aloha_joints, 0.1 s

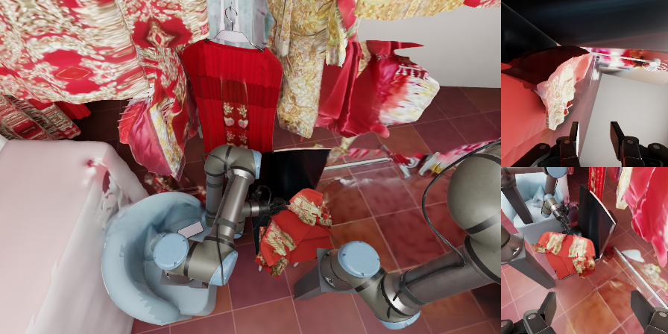R joints -144 -106 -63 -125 119 -132, 293 -710 1232, 19 58 -79, 95 -32 0, 88. L joints -102 -181 -113 81 31 -73, 348 -138 643, 27 -92 -28, 28 -21 94, 40. Camera -191 47 1896, 52 1 -85, 4 -100 1
[-1.780, -3.166, -1.979, 1.408, 0.542, -1.266, 0.46, -2.508, -1.855, -1.099, -2.177, 2.069, -2.302, 1.00]

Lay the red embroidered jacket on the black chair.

[-1.788, -3.036, -2.091, 1.403, 0.548, -1.274, 0.45, -2.508, -1.855, -1.099, -2.177, 2.069, -2.302, 1.00]
